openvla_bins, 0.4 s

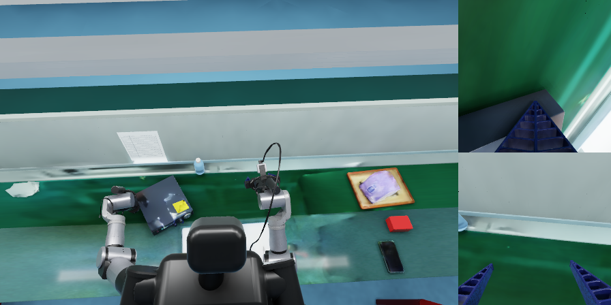R 147 118 1383, -15 -32 94, 98 -17 9, 103. L -505 263 1505, -9 18 98, -46 -88 11, 0. Camera 1429, 0 -56 -83

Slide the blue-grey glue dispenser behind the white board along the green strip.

128 128 128 128 128 128 255 138 114 128 136 132 141 0
